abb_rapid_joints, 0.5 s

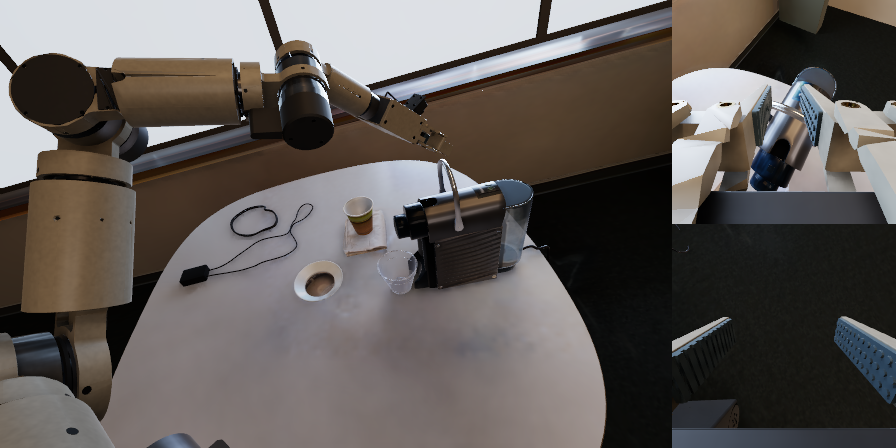R joints 118 -87 69 83 -11 -59 -155, 499 -457 -120, 52 -5 -85, -2 -100 5, 76. L joints -68 72 45 -85 -111 32 -37, 754 253 357, 65 -28 -71, -39 -92 0, 24. Base. Head 38 45. Camera 251 29 675, 51 57 -64, 57 -78 -25
T_ROB_R: MoveAbsJ [118.4,-87.0,69.3,83.3,-10.9,-59.3,-155.3], vmax, fine, tool0;
T_ROB_R: g_MoveTo 75.6;
T_ROB_L: MoveAbsJ [-67.7,72.4,45.4,-85.1,-111.1,32.1,-36.7], vmax, fine, tool0;
T_ROB_L: g_MoveTo 24.3;
Set_base [0.0,0.0,0.0];
Set_head [38.1,44.7];

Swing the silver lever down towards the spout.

T_ROB_L: MoveAbsJ [-64.7,76.0,46.0,-81.6,-110.9,30.3,-37.7], vmax, fine, tool0;
T_ROB_L: g_MoveTo 25.5;
Set_head [38.1,44.6];
